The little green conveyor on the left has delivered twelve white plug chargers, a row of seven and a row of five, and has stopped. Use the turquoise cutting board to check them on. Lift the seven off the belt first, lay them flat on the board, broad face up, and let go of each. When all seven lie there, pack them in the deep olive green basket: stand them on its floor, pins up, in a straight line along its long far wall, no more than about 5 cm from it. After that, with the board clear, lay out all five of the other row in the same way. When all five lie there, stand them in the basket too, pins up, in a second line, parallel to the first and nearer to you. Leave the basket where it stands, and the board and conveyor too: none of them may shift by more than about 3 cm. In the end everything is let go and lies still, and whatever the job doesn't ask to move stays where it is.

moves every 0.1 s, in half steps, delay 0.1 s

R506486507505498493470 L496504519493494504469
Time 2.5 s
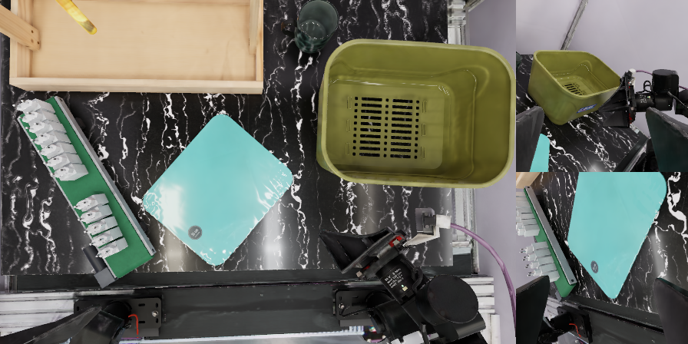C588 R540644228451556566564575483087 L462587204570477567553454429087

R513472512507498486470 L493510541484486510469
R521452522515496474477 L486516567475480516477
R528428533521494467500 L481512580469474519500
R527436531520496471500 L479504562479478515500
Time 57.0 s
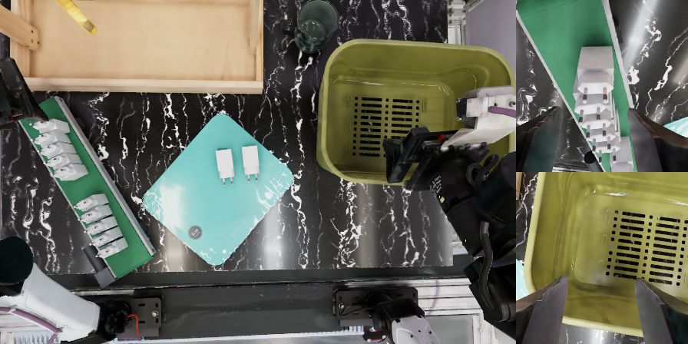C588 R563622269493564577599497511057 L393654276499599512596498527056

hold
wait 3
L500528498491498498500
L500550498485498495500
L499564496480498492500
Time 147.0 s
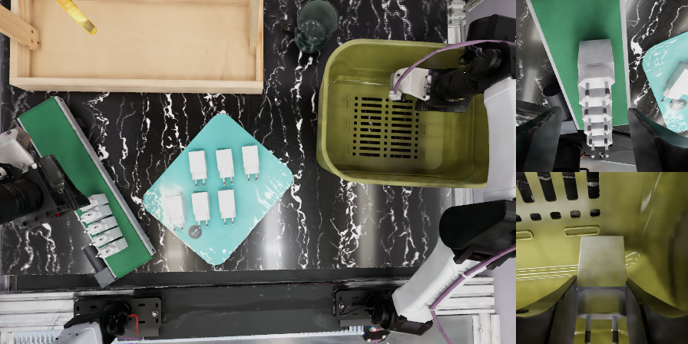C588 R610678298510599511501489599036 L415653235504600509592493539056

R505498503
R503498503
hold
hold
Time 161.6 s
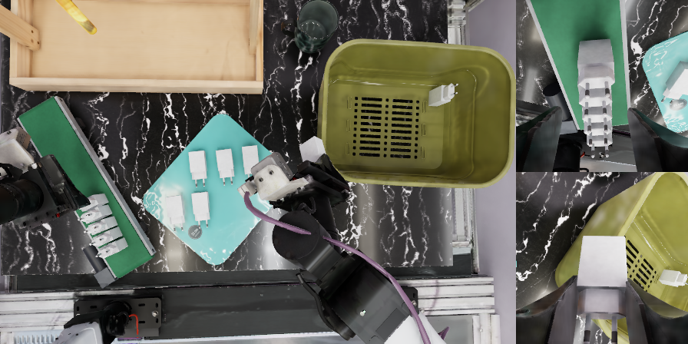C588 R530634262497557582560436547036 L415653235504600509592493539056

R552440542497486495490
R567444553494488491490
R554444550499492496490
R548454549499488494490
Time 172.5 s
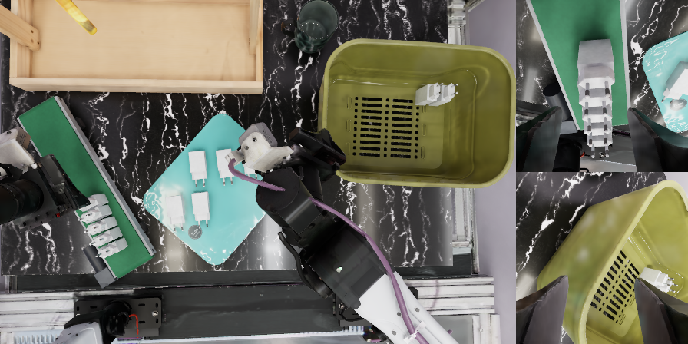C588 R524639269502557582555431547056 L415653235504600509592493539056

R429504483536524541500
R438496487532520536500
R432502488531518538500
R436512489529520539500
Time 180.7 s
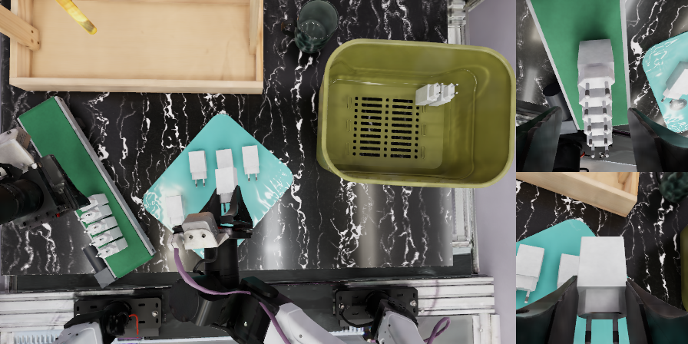C588 R493644250496529596590460516036 L415653235504600509592493539056

R607424548463478453490
R598438538466478458490
R588452528469478464490
R567468514476482473490
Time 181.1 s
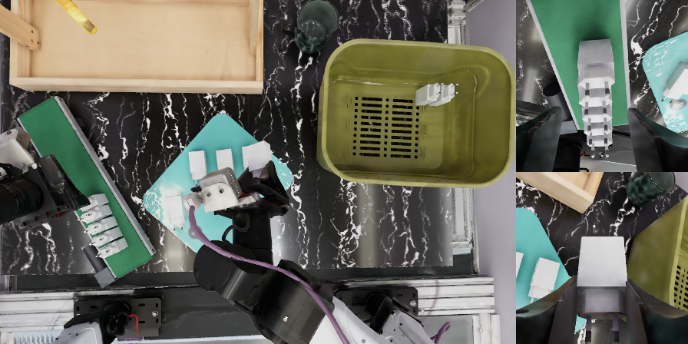C588 R507635259497544590579446529036 L415653235504600509592493539056

R567462516477482478490
R572454519480482482490
R584444527478482482490
R570442521485486489490
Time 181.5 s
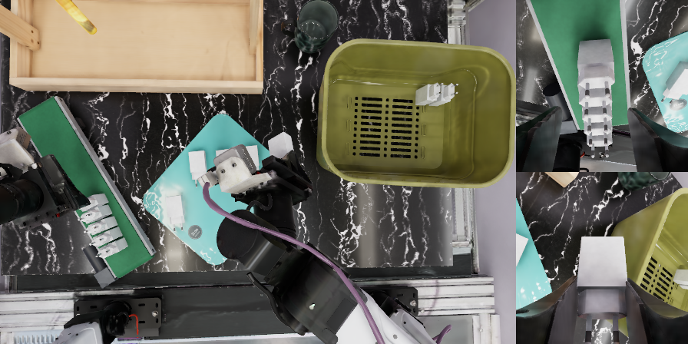C588 R516633264499555584569440540036 L415653235504600509592493539056

R570448519483484489490
R571458517480482486490
R583460523478480484490
R574462520483484489490
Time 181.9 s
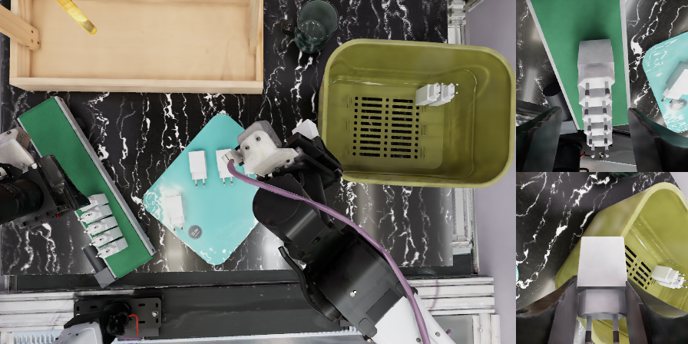C588 R527629269500562578562439549036 L415653235504600509592493539056

R570478519481482488490
R569492515479478486490
R579494525476478485490
R566496522481484490490
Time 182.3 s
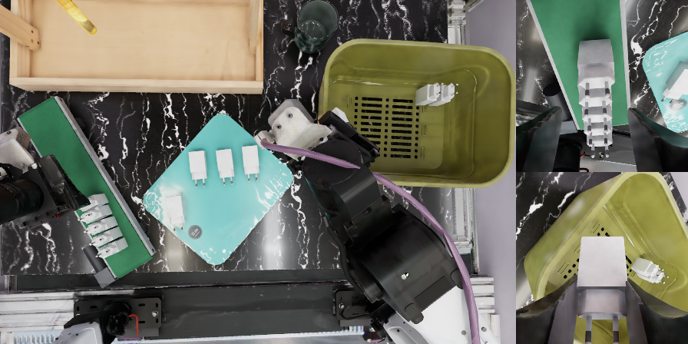C588 R539627273500569572554439558036 L415653235504600509592493539056

R562510523477482489490
R558522520475478489490
R572526527473478490490
R562518521478482493490
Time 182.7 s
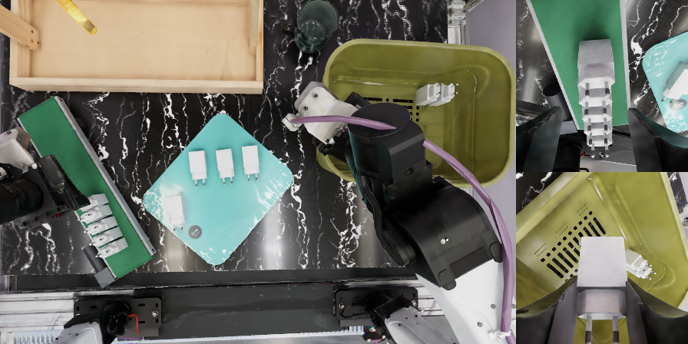C588 R549630278502577564546443568036 L415653235504600509592493539056

R559522518478480493490
R555524517478478493490
R564532523474476493490
R557526518478482495490
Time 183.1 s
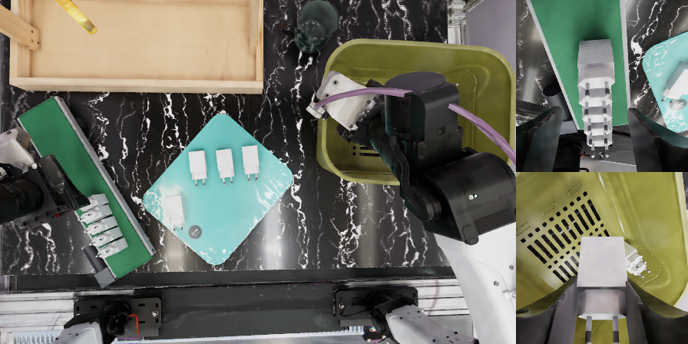C588 R559635282503584554537449577036 L415653235504600509592493539056

R557532516478480495490
R552534513479478496490
R561538517476476495490
R555532517481482498490
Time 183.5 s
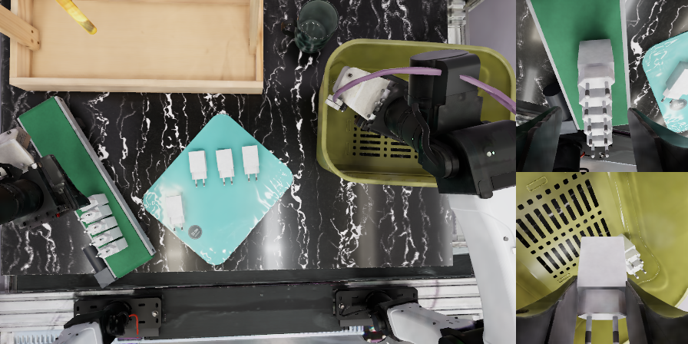C588 R568642286504589545529456585036 L415653235504600509592493539056

R554536513479482496490
R552540511477478497490
R559544516474476495490
R551538509479482498490
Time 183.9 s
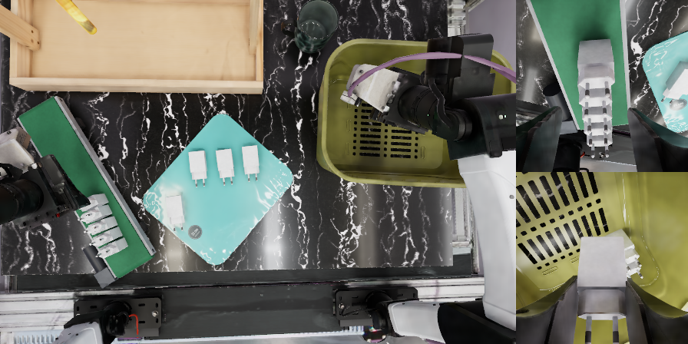C588 R577650290505593535520464591036 L415653235504600509592493539056

R552544505479482496490
R548544504479480496490
R554550513478480495490
R547544508481484496490
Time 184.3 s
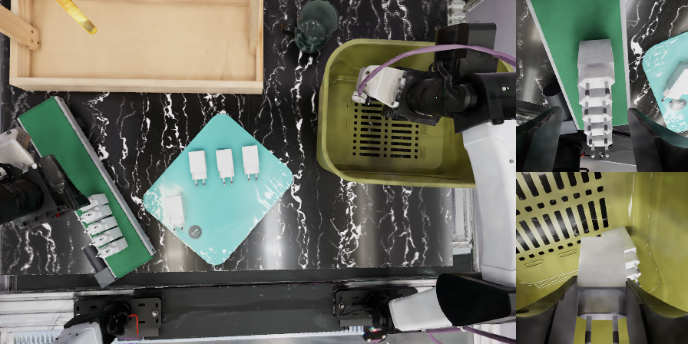C588 R584658292507596526511473596036 L415653235504600509592493539056

R546550506481486496490
R544544507482488494490
R545542510484488493490
R543536507486492493490
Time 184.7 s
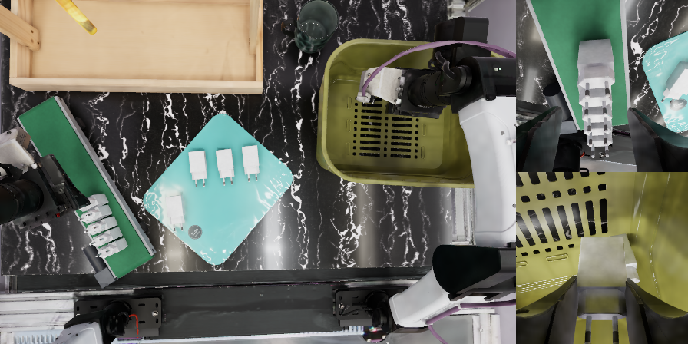C588 R590667296509598519504481598036 L415653235504600509592493539056

R533532503487496497490
R521524504491498498490
R513516505
R511516502494500501490
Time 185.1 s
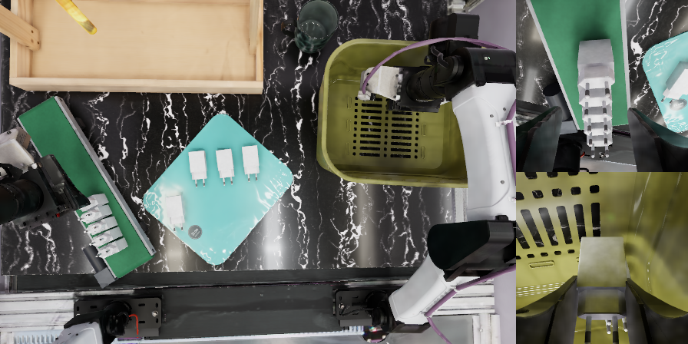C588 R593674298511598515500485599036 L415653235504600509592493539056

R510512500
R511510502
R509504496
R509504496
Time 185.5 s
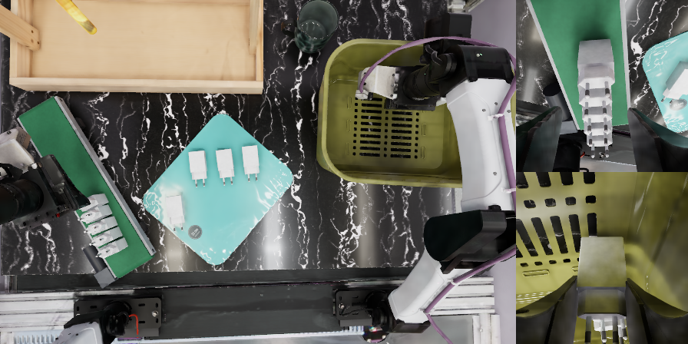C588 R593677299511598513500487599036 L415653235504600509592493539056

R510504498
R510506500497504503490
R510504500
R509500496
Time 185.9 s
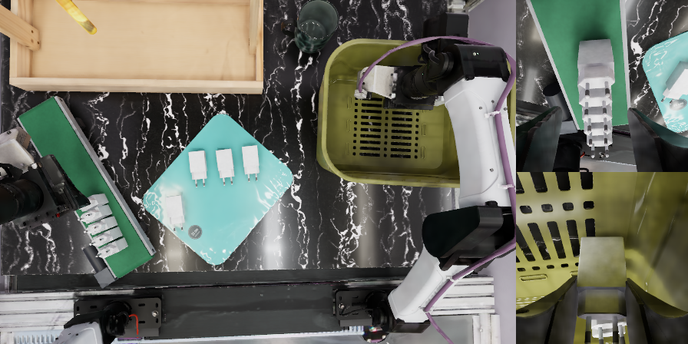C588 R593678300511598513500487599036 L415653235504600509592493539056

R510496490
R510496488
R510496488
R510496490
R508496490
R508496492
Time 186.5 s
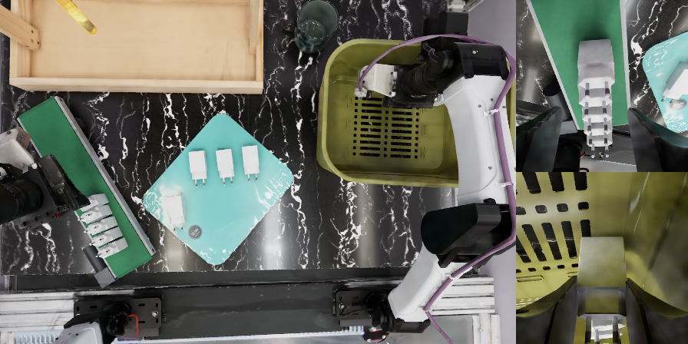C588 R594678300511599513500487599036 L415653235504600509592493539056

R503496493
R497496497
R494496499
R494496501
